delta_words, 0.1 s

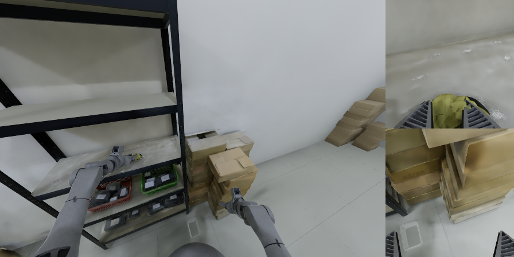R 249 854 378, 0 88 48, 100 0 -1, 119. L -443 607 591, -2 57 82, 100 1 2, 36. Base. Camera 636, 0 53 85, 100 0 0

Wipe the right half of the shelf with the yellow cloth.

R right 0 tipaway 0 close 1 L right 8 away 5 close 1 B500500500
